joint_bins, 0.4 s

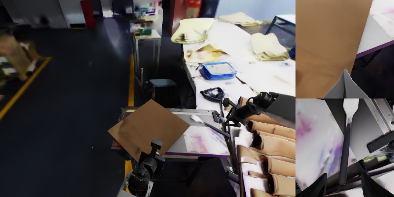R joints -66 -63 87 81 -40 -33 43, 641 -365 111, 22 34 -91, 84 -55 0, 48. L joints -16 7 -21 -118 -3 47 5, 469 21 78, 73 -33 -60, -42 -91 -1, 0. Torso joints -159. Base. Camera 157 61 742, 72 0 -69, 0 -100 0

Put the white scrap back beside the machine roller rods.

129 123 123 133 130 126 131 141 128 128 128 128 128 128 128 0 128 128 128 128
